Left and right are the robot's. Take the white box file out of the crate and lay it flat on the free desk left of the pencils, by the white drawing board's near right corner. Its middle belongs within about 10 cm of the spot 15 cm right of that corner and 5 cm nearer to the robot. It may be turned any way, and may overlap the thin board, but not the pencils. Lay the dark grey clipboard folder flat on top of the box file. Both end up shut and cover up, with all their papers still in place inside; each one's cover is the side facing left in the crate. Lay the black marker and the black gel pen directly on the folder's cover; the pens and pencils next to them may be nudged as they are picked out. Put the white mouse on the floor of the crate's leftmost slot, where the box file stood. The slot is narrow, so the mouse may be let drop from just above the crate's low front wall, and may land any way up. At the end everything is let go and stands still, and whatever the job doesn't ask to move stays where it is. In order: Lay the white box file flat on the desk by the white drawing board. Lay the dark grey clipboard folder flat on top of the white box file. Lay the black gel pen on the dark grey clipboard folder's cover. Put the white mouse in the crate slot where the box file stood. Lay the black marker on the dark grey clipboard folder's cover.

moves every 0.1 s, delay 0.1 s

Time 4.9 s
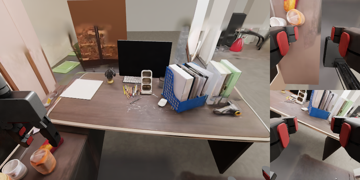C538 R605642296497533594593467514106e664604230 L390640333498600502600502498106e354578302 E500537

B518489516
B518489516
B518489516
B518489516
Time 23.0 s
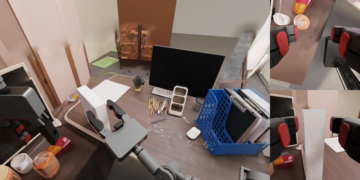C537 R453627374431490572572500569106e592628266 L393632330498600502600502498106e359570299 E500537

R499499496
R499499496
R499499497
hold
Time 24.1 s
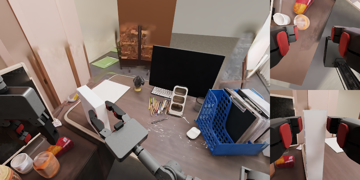C537 R453627373431490571572500570082e592628266 L393632330498600502600502498106e359570299 E500537

R499500501500501501489
R500500501500502500480
R500500500500503500485
R500501500500503500475
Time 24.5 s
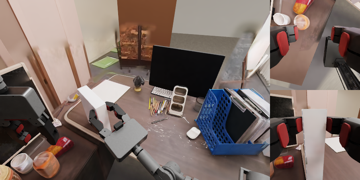C537 R453627374432490573573500568051e591628265 L393632330498600502600502498106e359570299 E500537

R500501500500502500480
R500500500500502500469
R500500500500502500470
R502499502500501501470
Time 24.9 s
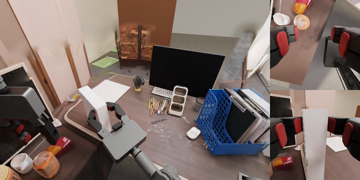C537 R452627373434490575575501566042e588629262 L393632330498600502600502498106e359570299 E500537

R504498505499501502490
R510499510495501504490
R515499515493500506490
R523501525490500510490
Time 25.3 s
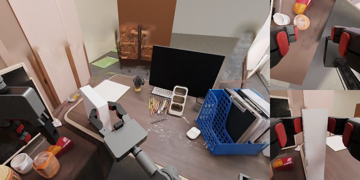C537 R455626376435491576575506565041e589629263 L393632330498600502600502498106e359570299 E500537

R529503532487501512490
R535506539484501514490
R535508540483500514490
R537513543482501515490
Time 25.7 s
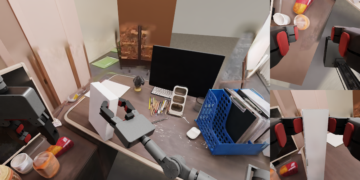C537 R468627390437494577572533561039e597627270 L393632330498600502600502498106e359570299 E500537

R536517542482502515490
R534521540481502515490
R533524539481501514490e521474533
R531528537481502514490e517470534
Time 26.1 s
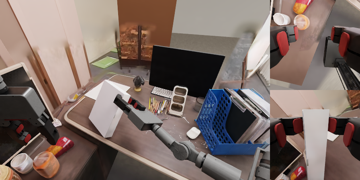C537 R482635407439503579562564546038e606620281 L393632330498600502600502498106e359570299 E500537

R530531536481503514490
R527534531481503514490
R524535528482503513477
R521538523482503513477
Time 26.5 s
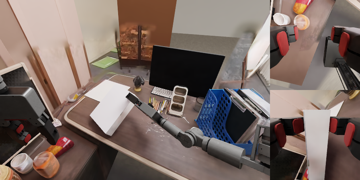C537 R496651422441514579547586519035e610607294 L393632330498600502600502498106e359570299 E500537

R519540519482503513477
R516543513483503513490
R513543508484503513490
R505535501488502511490
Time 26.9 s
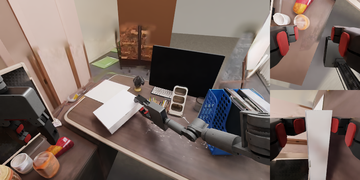C537 R506669429442524578528596491033e602599300 L393632330498600502600502498106e359570299 E500537

R501527497492501508490
R495515494496500504490
R498507498
R498502499
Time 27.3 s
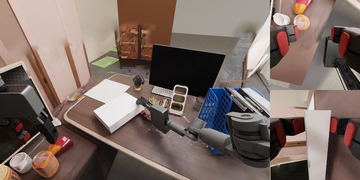C537 R502674429441526577520596482034e588597299 L388628330498600502600502498106e354567299 E500537

R497502497 L500498500
R497502498 L500498500
R497502498
R498501498
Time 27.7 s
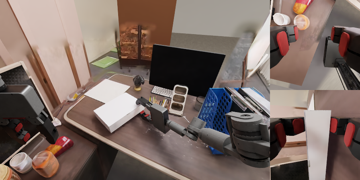C537 R502674429441526577520596482034e588597299 L388628329498600502600502498106e354567299 E500537

hold
R500501500499500499514
R500501499498500498513
R500500499498500498540
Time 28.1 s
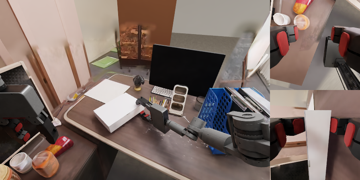C537 R502674429442527576520596480034e590597299 L388628329498600502600502498106e354567299 E500537

R503501501498500497540
R500501498497500497540
R500499498496500496540
R503500496492501494522
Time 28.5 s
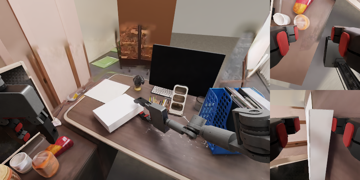C537 R502675428443532575522595477095e595594301 L388628329498600502600502498106e354567299 E500537

R505501493489502492500
R507499489488503493500
R510499485488503493500
R513499480490503494500
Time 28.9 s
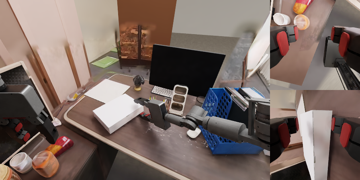C537 R504676425449548571530588462106e603587304 L388628329498600502600502498106e354567299 E500537

R516499477492503494500
R520496475495503495500
R521493471497502496500
R524488469502501498500
